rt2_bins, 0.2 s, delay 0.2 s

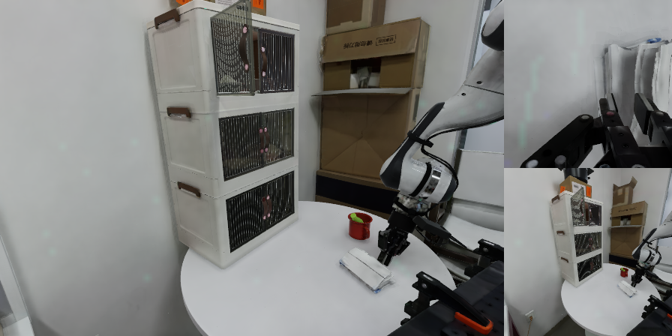R 443 -165 48, 3 47 -88, 13 87 47, 24. Camera 22 510 586, 85 -44 -29, -48 -88 -5

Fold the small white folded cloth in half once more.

0 128 128 129 128 128 128 185
